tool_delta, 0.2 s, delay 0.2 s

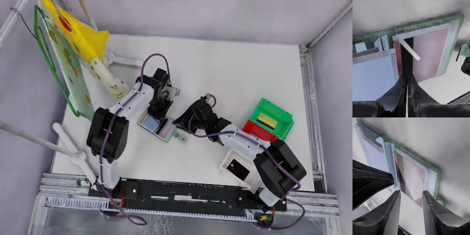R 6 923 247, -58 72 38, 60 69 -39, 24. L -65 934 256, 28 94 -20, 79 -34 -51, 0. Camera 966, 0 96 28, 100 0 0

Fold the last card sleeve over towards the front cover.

R497501505500499500501 L496484514500499500500
